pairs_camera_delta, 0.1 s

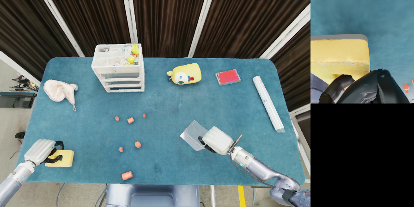R 223 187 756, -42 58 70, -69 -70 17, 2, tips -19 101 98, -42 111 127, -38 81 81, -50 80 68, -57 81 48. L -432 229 773, 57 36 74, 9 -92 38, 13, tips 12 95 109, 35 112 138, 32 78 86, 43 79 71, 57 78 60. Camera 858, 0 -36 -93

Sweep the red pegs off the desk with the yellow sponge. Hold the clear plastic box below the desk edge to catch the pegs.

R: position x=-1 y=+0 z=-1 rotation rx=+0.1 ry=+0.0 rz=-0.4 grip=-2 | L: position x=+0 y=-1 z=-1 rotation rx=+0.1 ry=-0.1 rz=+0.0 grip=-13 index index_x=+0 index_y=+0 index_z=+0
